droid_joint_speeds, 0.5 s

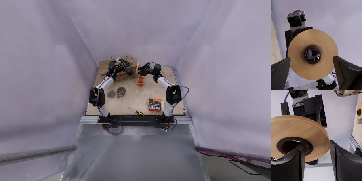R joints 16 108 79 27 -53 92, 430 -18 304, 36 93 -2, -7 1 -100, 42. L joints -14 101 78 27 45 -88, 442 49 347, 52 -85 4, -9 -1 100, 77. Camera -162 16 961, 48 -1 -88, 0 -100 1

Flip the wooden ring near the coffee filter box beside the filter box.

[0.00, 0.00, 0.00, 0.00, 0.00, 0.00, 1.00, -0.01, 0.00, 0.00, 0.00, -0.01, 0.00, 0.12]
